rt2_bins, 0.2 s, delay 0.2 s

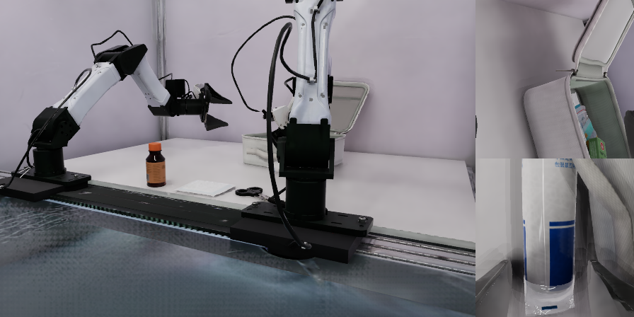R 358 -161 26, 38 54 -75, 92 -29 25, 41. L 622 192 135, 71 -71 -1, -35 -37 86, 85. Camera -570 -490 237, 87 46 -19, 47 -88 0

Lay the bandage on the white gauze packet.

0 122 126 131 128 127 128 255 128 128 128 128 128 128 0
